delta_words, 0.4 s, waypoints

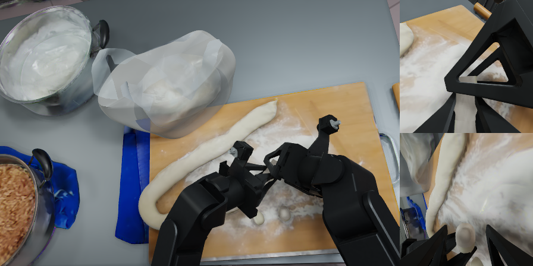R -28 683 209, -62 68 40, 64 73 -24, 49. L -46 687 192, 69 57 44, 67 -26 -70, 20. Camera 747, -25 89 38, 96 27 0

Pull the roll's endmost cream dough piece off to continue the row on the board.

R left 2 up 3 away 1 tipaway 2 ccw 1 tipleft 2 close 15 L close 1
